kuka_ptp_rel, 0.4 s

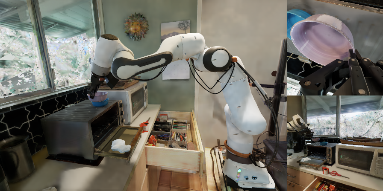R joints 10 16 11 -82 -30 125 17, 750 178 588, 55 -18 -81, -14 94 -31, 4. Camera 206 789 757, 36 -91 -23, -93 -36 -5

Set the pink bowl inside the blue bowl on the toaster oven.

PTP_REL {A1 -1.44, A2 4.82, A3 -1.71, A4 7.69, A5 0.74, A6 -2.35, A7 -1.49}
GRIP(0.0)
